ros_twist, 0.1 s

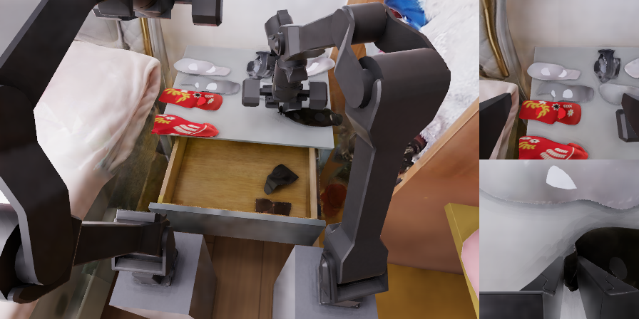R 397 -48 349, 28 0 -96, 5 -100 1, 7. L 349 161 611, 75 -1 -66, -1 -100 0, 86. Camera -108 0 879, 55 6 -84, 11 -99 0

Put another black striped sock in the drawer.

right_twist: {linear: {x: -0.009, y: -0.008, z: 0.004}, angular: {x: 0.01, y: -0.02, z: 0.00}}
right_gripper: {position: 0.000}
left_twist: {linear: {x: 0.000, y: 0.000, z: 0.000}, angular: {x: 0.00, y: 0.00, z: 0.00}}
left_gripper: {position: 0.086}
